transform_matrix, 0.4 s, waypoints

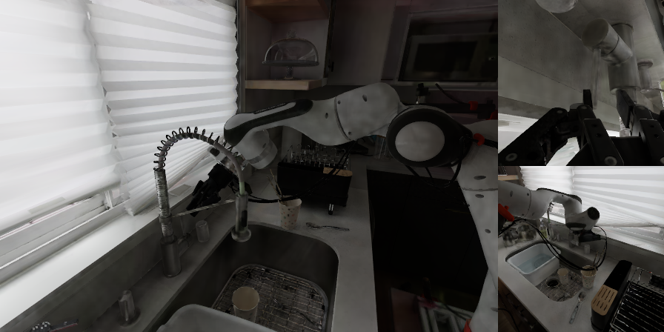R 774 10 159, 40 63 -66, -83 56 3, 28. Camera 329 527 558, 40 -84 -36, -90 -43 0
matrix: -0.387 -0.830 0.400 0.774 -0.536 0.556 0.635 0.010 -0.750 0.031 -0.661 0.159; gripper: 0.028

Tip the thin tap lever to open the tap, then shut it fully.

matrix: -0.387 -0.827 0.407 0.797 -0.523 0.561 0.642 0.033 -0.759 0.036 -0.650 0.133
